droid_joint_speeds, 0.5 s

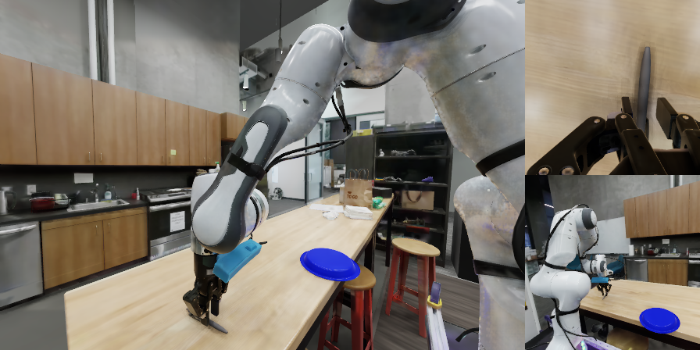R joints 14 20 1 -133 -2 154 6, 501 141 24, -1 1 -100, -18 98 1, 31. Camera 151 391 393, 61 -79 -6, -79 -62 2

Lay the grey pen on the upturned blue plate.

[0.00, 0.00, 0.00, 0.00, 0.00, 0.00, 0.00, 0.65]
